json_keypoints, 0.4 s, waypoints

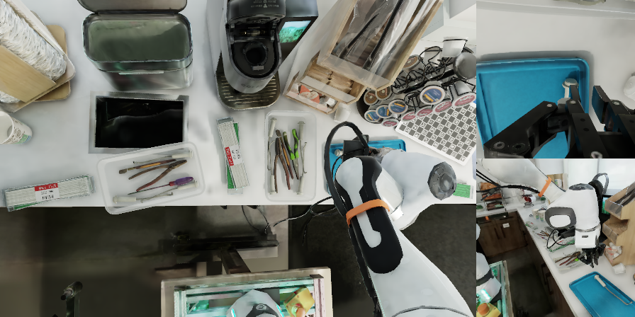R 506 -256 94, 22 -1 -98, 98 -2 22, 21. Camera 447 205 891, 6 -16 -98, -2 -99 16
{"arm": {"points": [479.5, -255.1, 211.5, 485.6, -255.4, 89.9, 525.6, -256.1, 98.8]}}

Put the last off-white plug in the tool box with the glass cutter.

{"arm": {"points": [489.8, -281.2, 193.9, 492.8, -281.9, 72.2, 533.4, -282.6, 80.2]}}
